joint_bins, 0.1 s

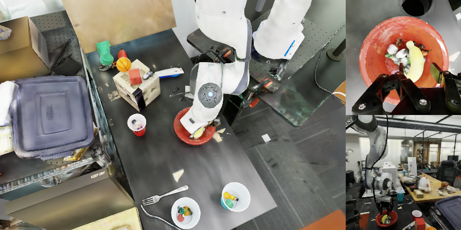R joints -7 46 4 -132 -48 165 1, 404 17 63, -15 -12 -98, -66 75 1, 54. Camera 766 242 945, -31 -34 -89, -74 68 0

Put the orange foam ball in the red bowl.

117 120 131 124 131 126 115 240
